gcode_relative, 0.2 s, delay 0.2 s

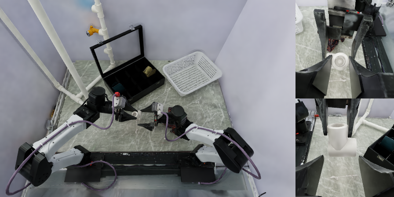R 185 -1 188, 12 99 0, 99 -12 11, 72. L 180 28 243, -6 -98 -17, -100 7 -1, 34. Camera -156 -20 969, 50 -2 -86, -1 -100 2

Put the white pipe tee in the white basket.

T1 G91 G1 X-0.1 Y0.2 Z-0.5
T2 G91 G1 X0.0 Y0.0 Z0.0 A0.0 B0.0 C0.0 S0.0
